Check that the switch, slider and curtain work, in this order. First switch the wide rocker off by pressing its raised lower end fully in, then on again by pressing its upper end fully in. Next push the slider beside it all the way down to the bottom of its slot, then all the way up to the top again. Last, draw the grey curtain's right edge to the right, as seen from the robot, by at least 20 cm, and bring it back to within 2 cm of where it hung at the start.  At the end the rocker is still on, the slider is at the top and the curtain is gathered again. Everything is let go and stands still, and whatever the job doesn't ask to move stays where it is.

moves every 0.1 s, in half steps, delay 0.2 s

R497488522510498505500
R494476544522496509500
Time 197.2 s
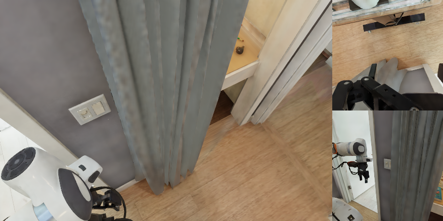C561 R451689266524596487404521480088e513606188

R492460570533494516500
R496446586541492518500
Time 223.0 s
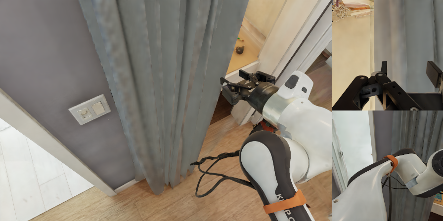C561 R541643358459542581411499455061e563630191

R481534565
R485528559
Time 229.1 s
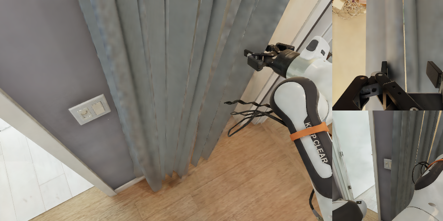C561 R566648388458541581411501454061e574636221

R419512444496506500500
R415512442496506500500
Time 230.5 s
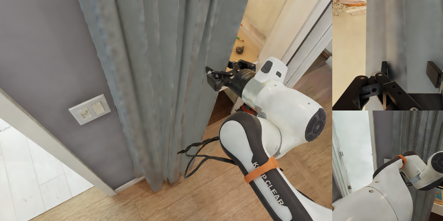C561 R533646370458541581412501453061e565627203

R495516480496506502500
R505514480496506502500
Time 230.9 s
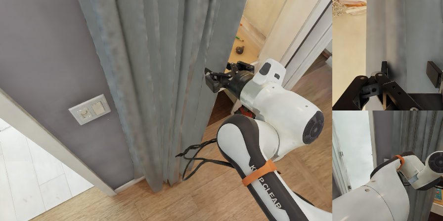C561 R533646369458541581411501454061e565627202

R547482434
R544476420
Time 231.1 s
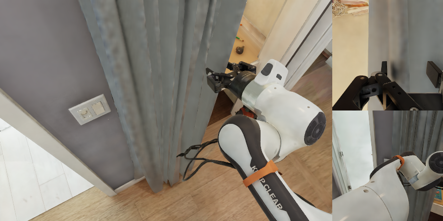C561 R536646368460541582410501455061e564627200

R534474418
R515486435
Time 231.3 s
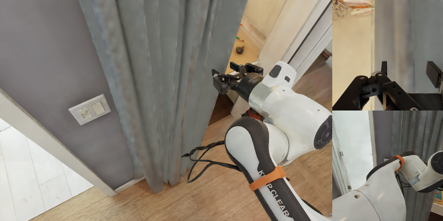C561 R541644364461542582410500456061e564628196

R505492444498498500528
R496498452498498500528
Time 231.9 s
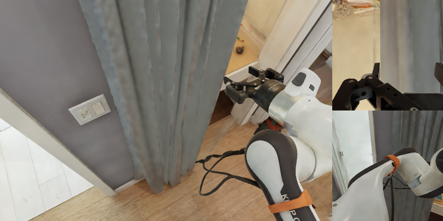C561 R547638355460541582410500457088e564632188

R492508462
R490508463
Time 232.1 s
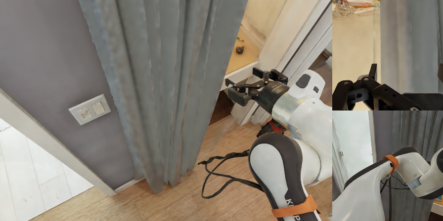C561 R548637354460541582410500456088e564633186

R490508463
R488510467
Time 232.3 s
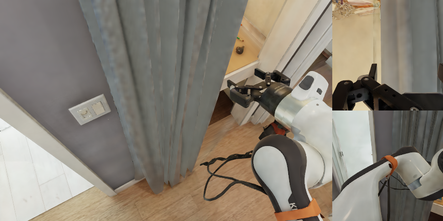C561 R548637353460541582410500456088e564634186

R485514471
R483516475
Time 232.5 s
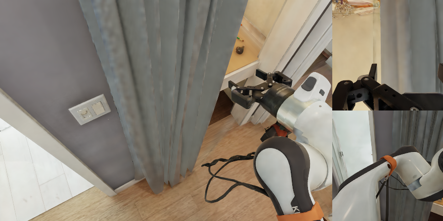C561 R549636351460541582410500456088e564634184

R481518479
R481518479
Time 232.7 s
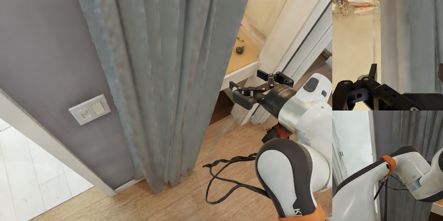C561 R549635351460541582410500456088e564635184

R481518481
R485516481
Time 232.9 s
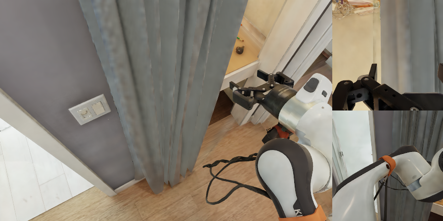C561 R549636351460541582410500456088e563635184

R491512487
R496506492
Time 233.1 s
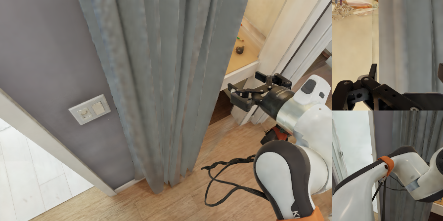C561 R548637349460542581410500455088e563635183

hold
hold
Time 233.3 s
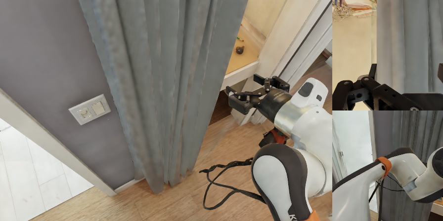C561 R547638348460542581410500455088e562635182

R502496504
R502498504
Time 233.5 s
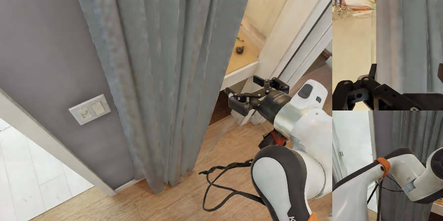C561 R547638348460542581410500455088e562635181

R502498504
R502498504
R502498504
R502498504
R502498504
R502498504
R502498504
R500498504
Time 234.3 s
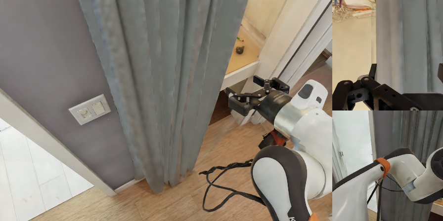C561 R547638348460542581410500456088e562635181

R500498504
R502498504
R502498504
R502498504
hold
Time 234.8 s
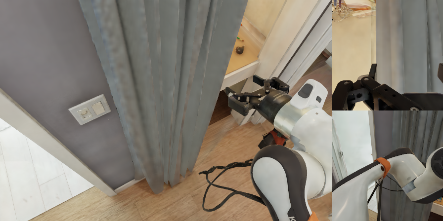C561 R547638348460542581410500456088e562635181

hold
R502504502
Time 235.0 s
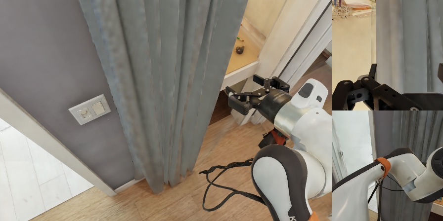C561 R547637348460542581410500456088e563635181

R502504502
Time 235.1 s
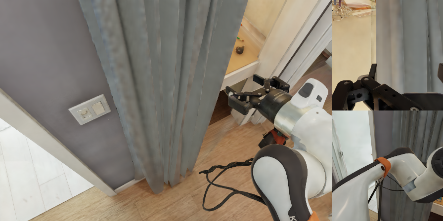C561 R547637348460542581410500456088e563635182

done
